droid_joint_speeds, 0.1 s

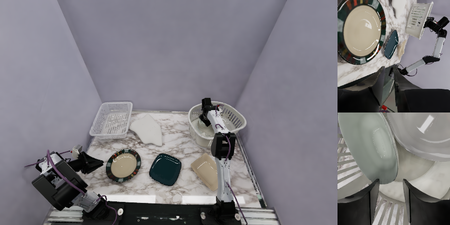R joints 3 141 135 -56 22 54, 574 -300 106, 46 -33 -82, -78 -59 -19, 48. L joints 55 84 52 -76 62 22, 198 349 167, 63 -62 -46, 33 -32 89, 19. Camera -127 -23 902, 71 1 -71, 3 -100 2

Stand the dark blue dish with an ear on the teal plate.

[-0.03, -0.01, -0.12, 0.14, -0.02, -0.04, 0.45, 0.00, 0.00, 0.00, 0.00, 0.00, 0.00, 0.80]
